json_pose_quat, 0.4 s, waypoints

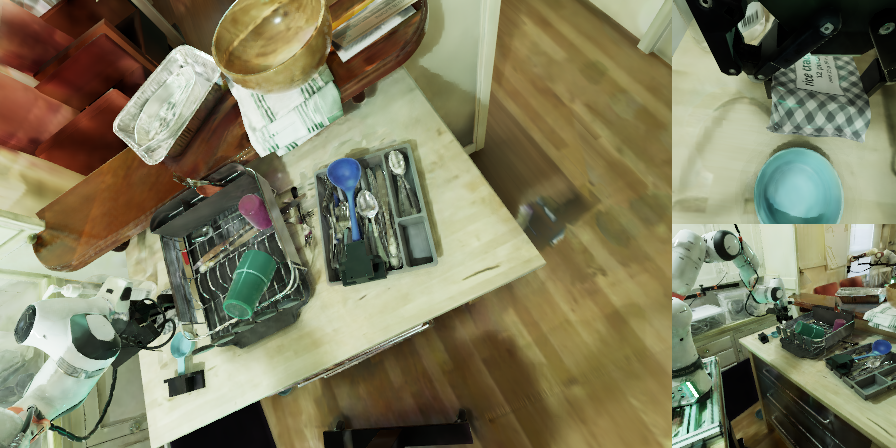R 573 357 35, 9 -1 -100, 38 -92 5, 79. Camera 432 -375 766, 34 29 -89, -12 -93 -34
{"arm": {"position": [0.573, 0.357, 0.035], "rotation": [0.016, 0.980, 0.194, 0.045], "gripper": 0.079}}

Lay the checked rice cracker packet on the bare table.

{"arm": {"position": [0.582, 0.365, 0.020], "rotation": [0.028, 0.981, 0.186, 0.049], "gripper": 0.085}}
